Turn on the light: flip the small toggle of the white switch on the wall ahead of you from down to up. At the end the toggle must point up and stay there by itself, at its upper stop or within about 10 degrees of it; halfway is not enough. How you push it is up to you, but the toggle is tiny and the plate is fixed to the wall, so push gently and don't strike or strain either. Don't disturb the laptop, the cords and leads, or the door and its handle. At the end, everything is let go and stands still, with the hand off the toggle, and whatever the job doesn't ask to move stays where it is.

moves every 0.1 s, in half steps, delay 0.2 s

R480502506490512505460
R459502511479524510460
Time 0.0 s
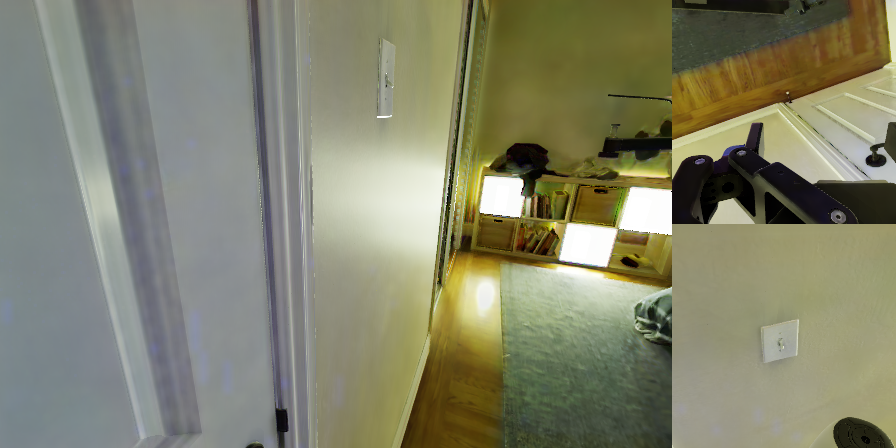C518 R600486335488596475437473427083e687423263

R439504517469534515460
R430504526465540515460
R426500532463542515460
R425498536463544515460
R427494536463544515460
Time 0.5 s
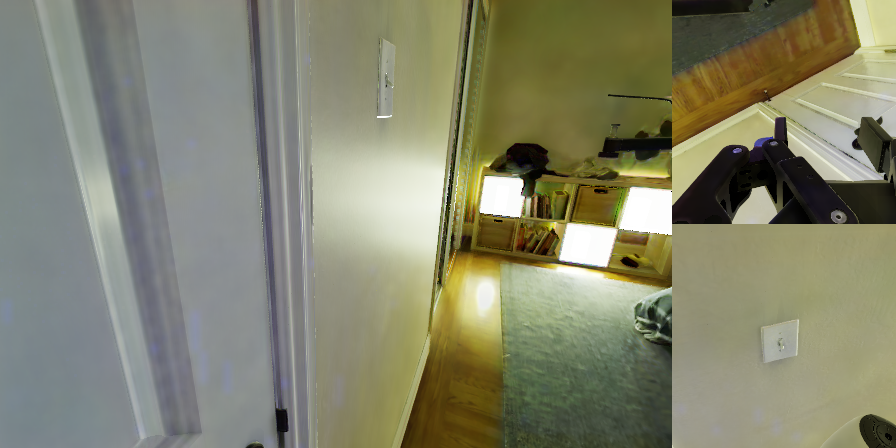C518 R592488336476590463429458444043e683421267

R429494538463544515466
R431492538463544515475
R431494540463544515485
R433494542463544513494
R435494541463544513500
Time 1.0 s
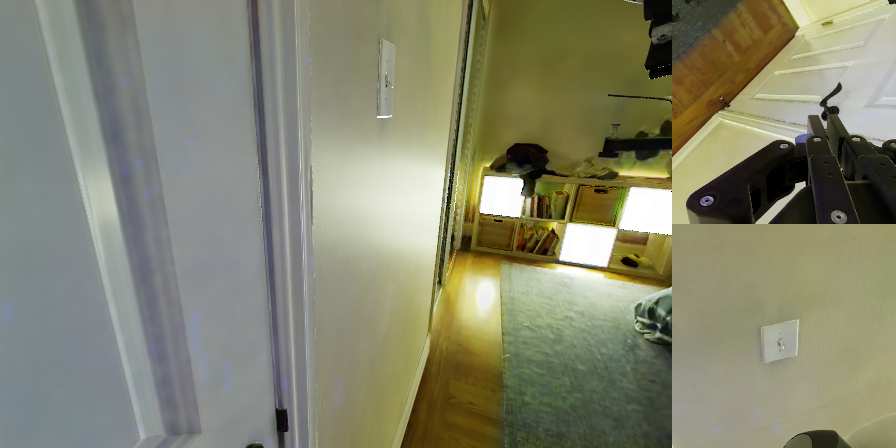C518 R580489340458578454424442472003e677419274

R437496543461544513500
R439496543461544515500
R442498545461544515500
R446500545463544515500
R447502544463544515500
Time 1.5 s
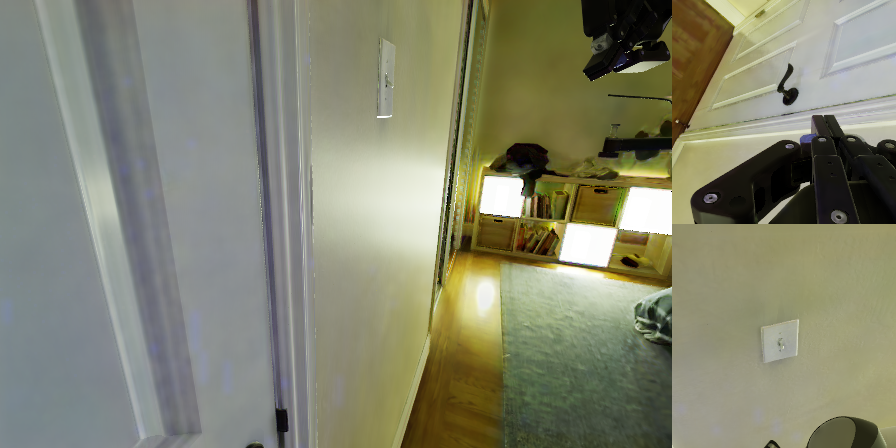C518 R568489346438561451427432506000e672418280

R450502546461544515500
R454502546461544515500
R456502548461544513500
R458502550461544513500
R458500552461542515500
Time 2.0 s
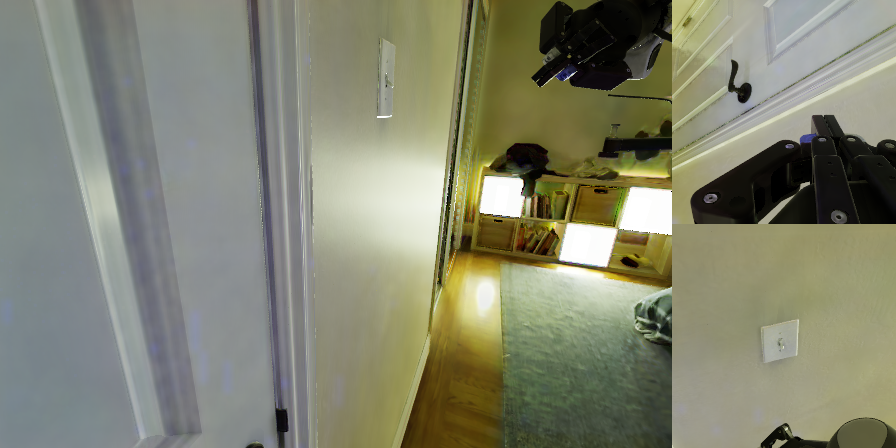C518 R558490355419542459442430543000e667417285

R460500553461542515500
R462502555459542515500
R463504557459542513500
R465504559459542513500
R467504561461542515500
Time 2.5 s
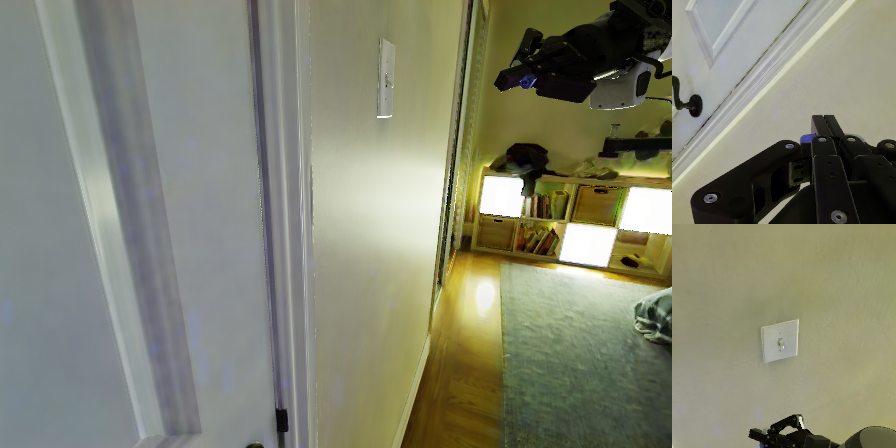C518 R551490363408526472462437568000e663417288

R469504563461542515500
R473504564459542515500
R473504564459542515500
R475504566459542515500
R475506566459542513500
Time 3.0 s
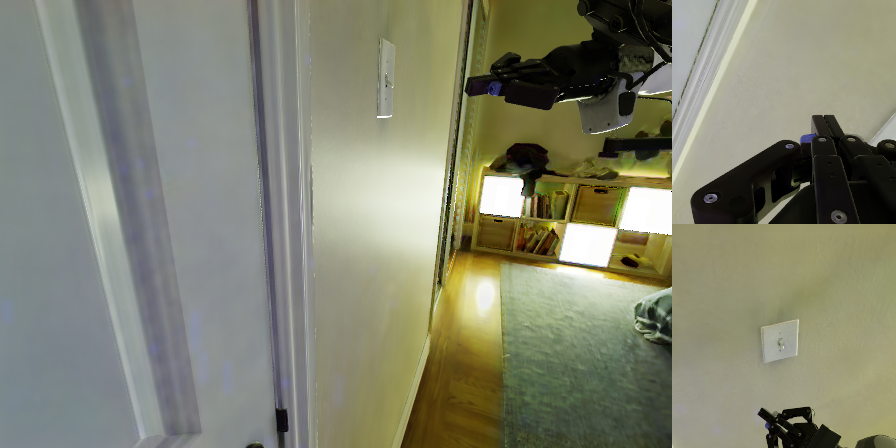C518 R545491375401511493488453587000e659418292

R476506568459540513500
R476506568459540515500
R478504568463538515500
R477504564467534513500
R479502556471528510500
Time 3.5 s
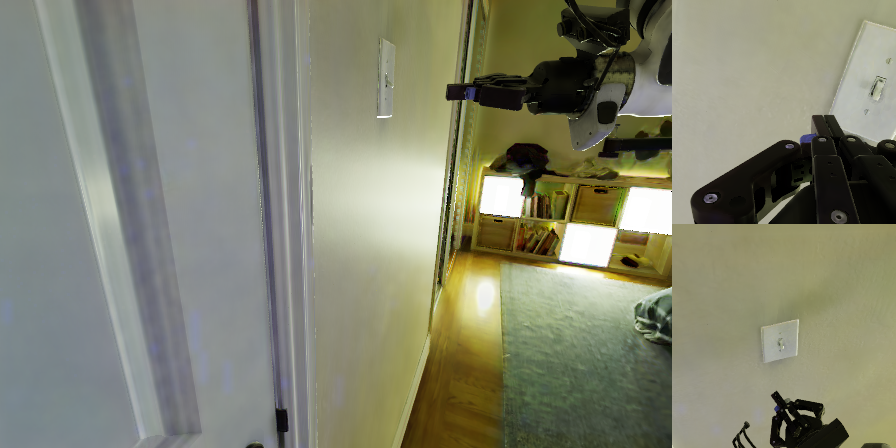C518 R542492386402502517516474595000e655418294

R481500542478520506500
R483498538480516506500
R487498535482516505500
R487498533482516505500
R487500531484514505500
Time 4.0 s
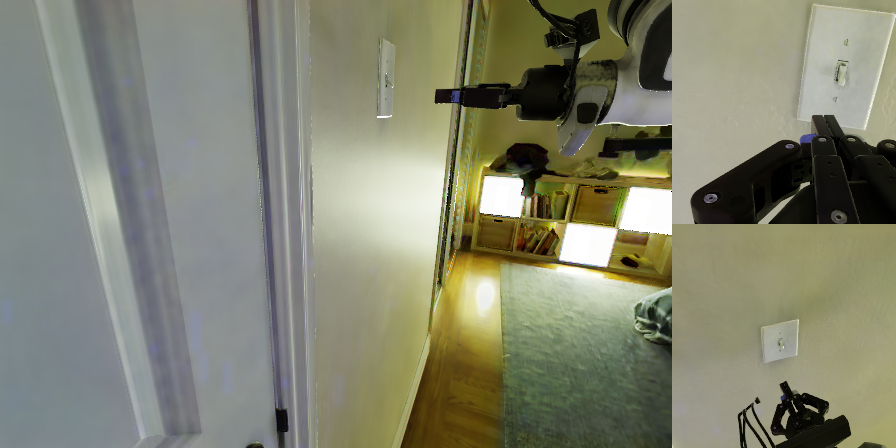C518 R540492394405500532532489594000e651419296

R486500529484514505500
R487500531484514505500
R486500529486512503500
R488498521488508503500
R489498517492506501500
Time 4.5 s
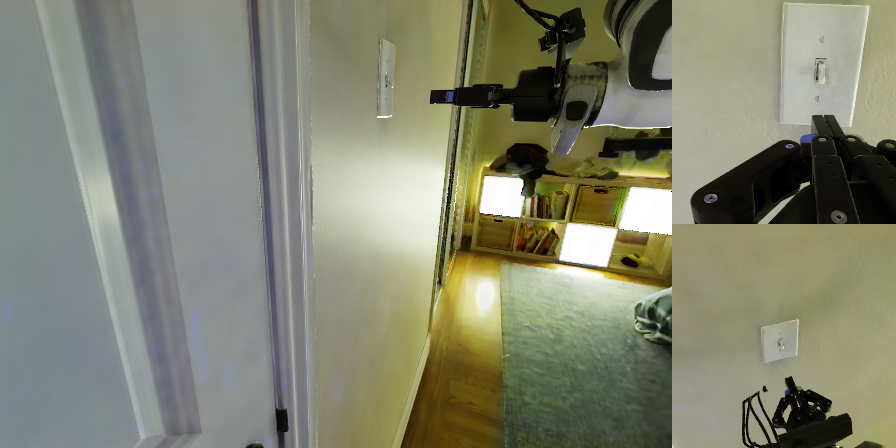C518 R539493398408499539539496592000e650419296

R491498513494504500500
R491498511494504500500
R493498511494504500500
R493498511494504500500
R493498509
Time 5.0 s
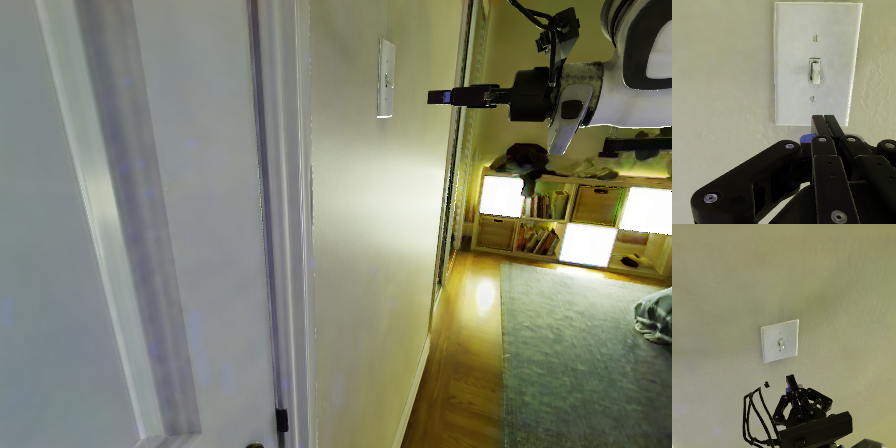C518 R539493399409499540540498591000e649419297

R495498506
R496500504
hold
hold
hold
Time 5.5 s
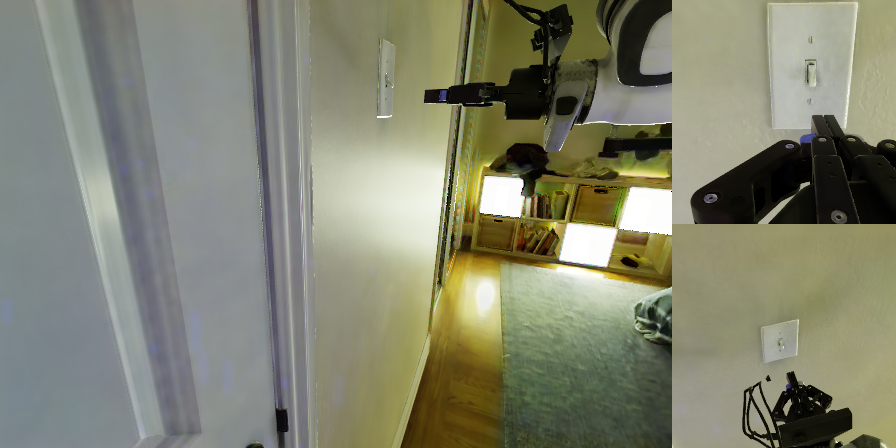C518 R538492400409500542542500591000e648420297

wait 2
R477502508
R451504520
R434508526
R424512530
R434514530
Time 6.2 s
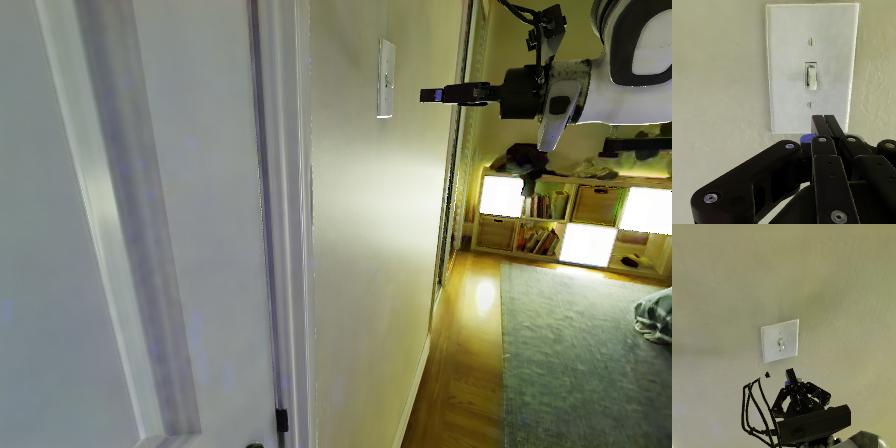C518 R534492401409500542542500591000e645420299

R446510529
R464506525
R478502520
R487500513
R493500509
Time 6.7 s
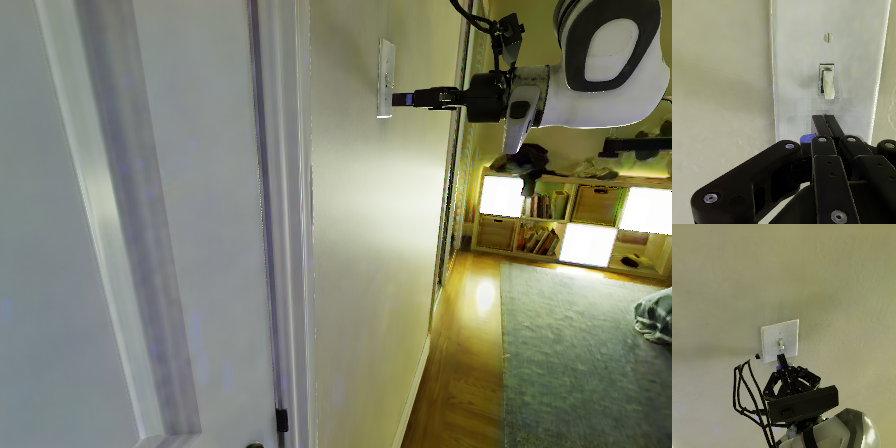C518 R524494405409500541541500591000e638423302

R497500506
R498500504
hold
R498500502
R498498502
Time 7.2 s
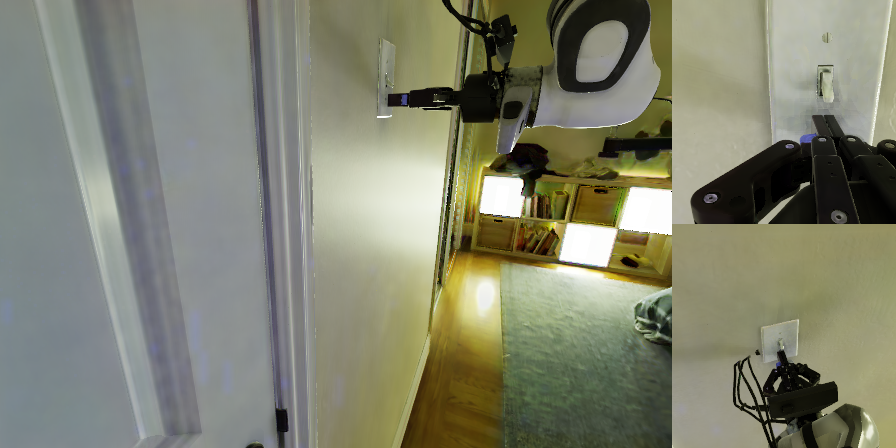C518 R523494406409500542542500591000e637424303

hold
R498490502
R498484502
R498478500
R500476498
R500474496
R500470496
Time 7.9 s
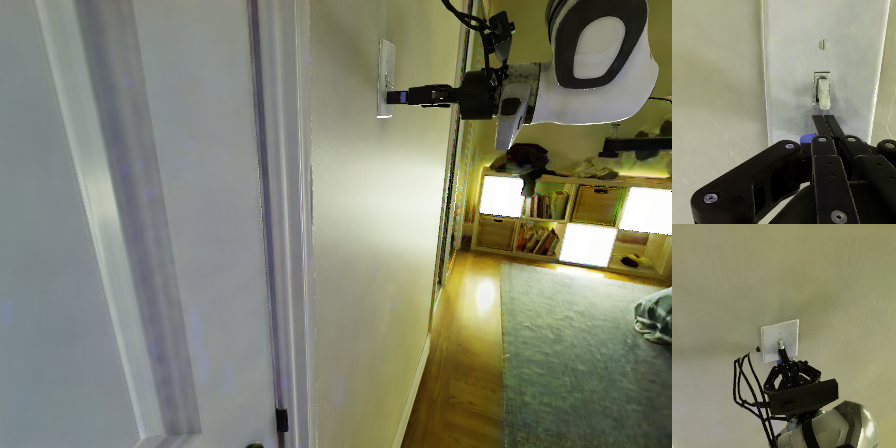C518 R523493407409501542542500591000e637424303

R500470494
R500470494
R499474492
R499476492
R499476492
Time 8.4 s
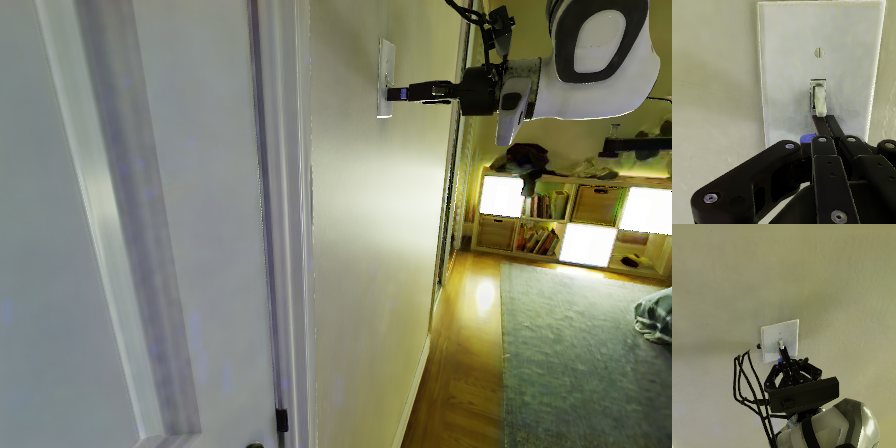C518 R523491407410501543543501590000e637423303

R499476492
R499476492
R501474492
R505474490
R511472487
R529480482
R540492477
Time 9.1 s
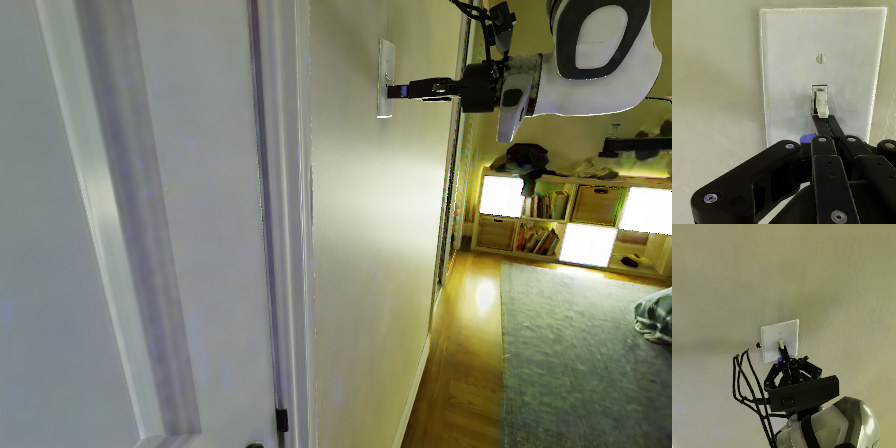C518 R523489407409501542542500591000e639423302

R544502476
R550506476500498500540
R550514478500498500540
R550520480500498500540
R547526480498500500540
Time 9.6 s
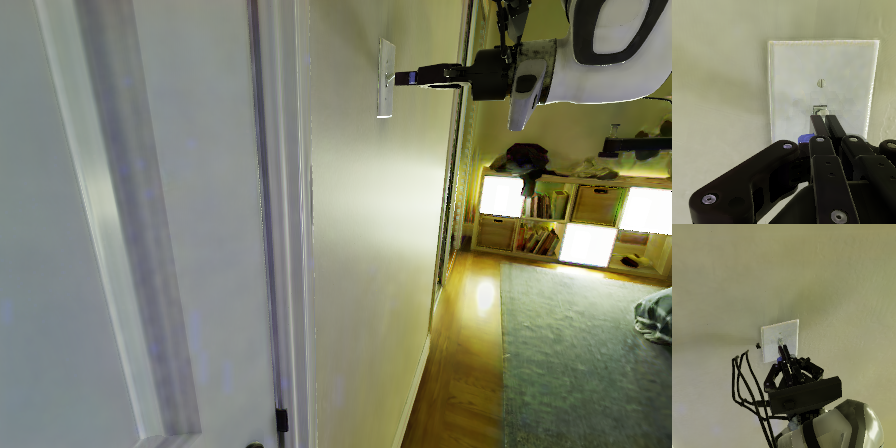C518 R526485404409500542542500591007e642421299

R543526480498498500540
R539526481500498500540
R539524483500498500540
R537524485500498500537
R531524487500498502528
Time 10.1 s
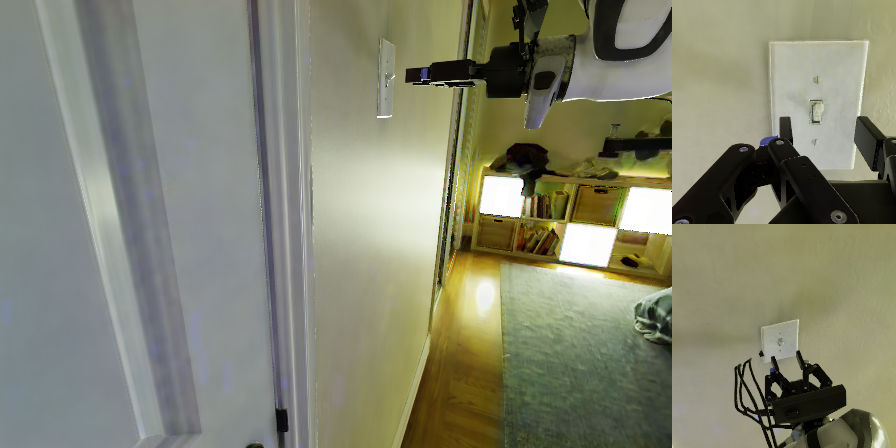C518 R531485402409501542542500591051e646420297

R527524490500498502519
R523526492500498500510
R521526492
R519524492
R520524494
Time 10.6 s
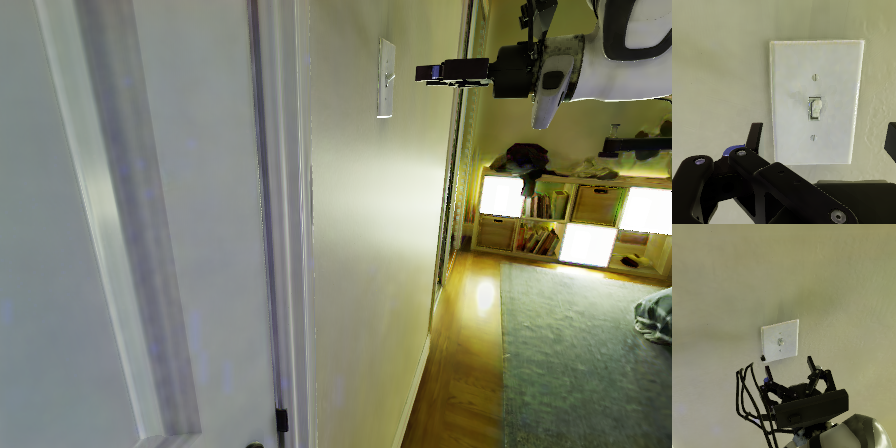C518 R533485401409500542542500591083e648419296

R518522495
R512514497
R506506498
hold
R498496500
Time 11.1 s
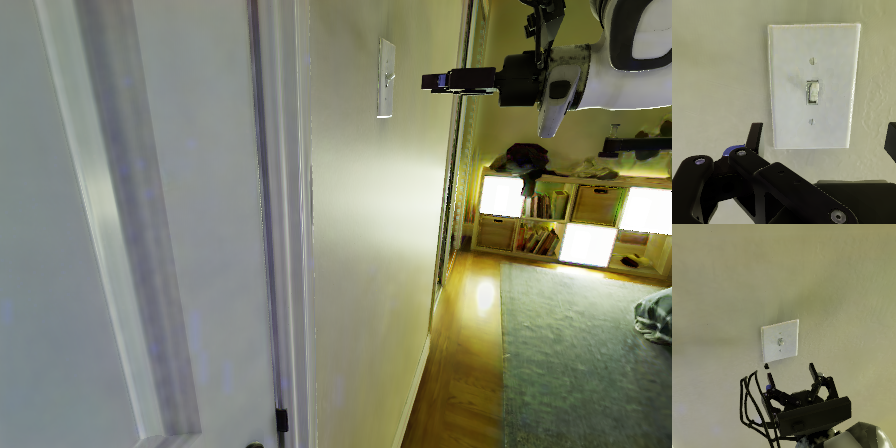C518 R535488401409501541541501591083e648419296

hold
hold
hold
hold
hold
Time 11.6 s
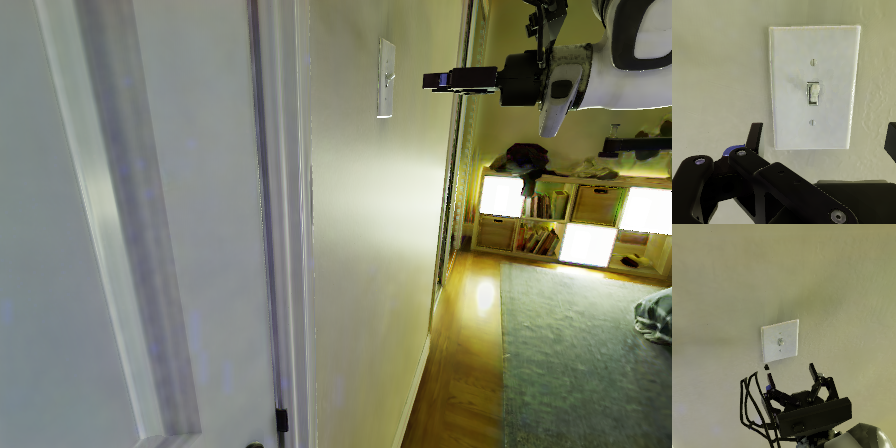C518 R535487400409500541541501591083e649419296

hold
hold
hold
hold
hold
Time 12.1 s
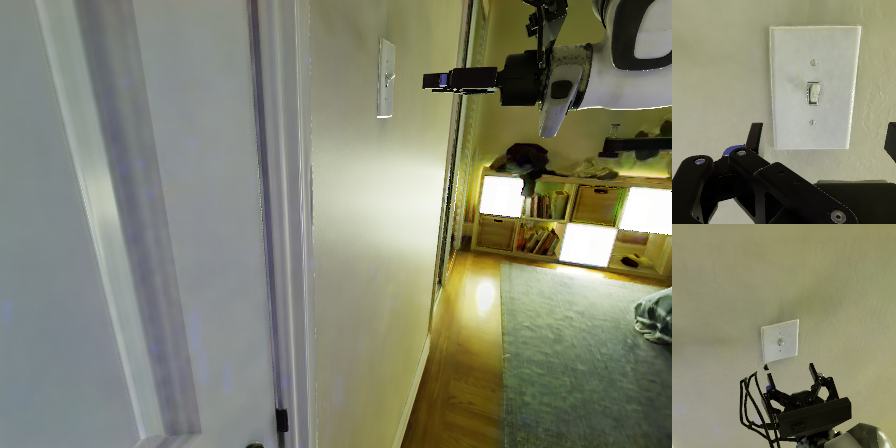C518 R535487400409500541541500591083e649419296

hold
hold
hold
hold
hold
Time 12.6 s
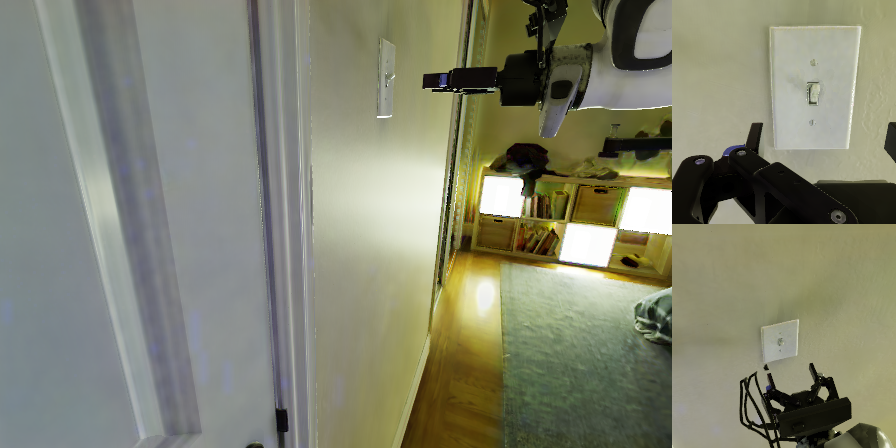C518 R535487400409500541541500591083e649419296

hold
hold
hold
hold
hold
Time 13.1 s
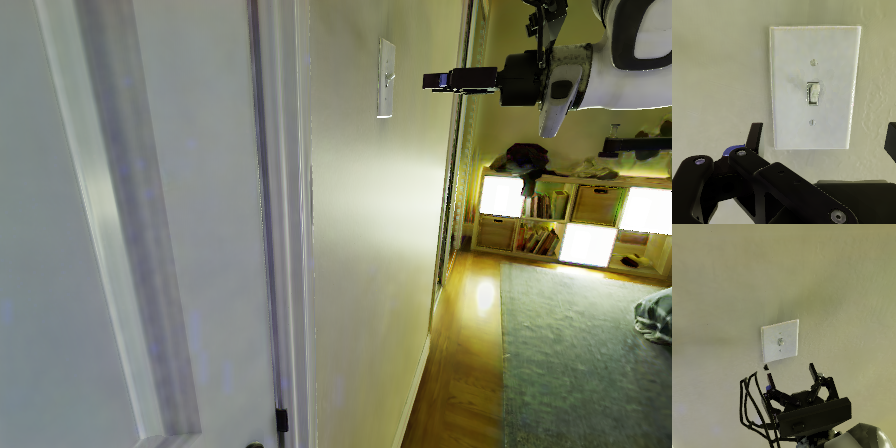C518 R535487400409500541541500591083e649419296

done
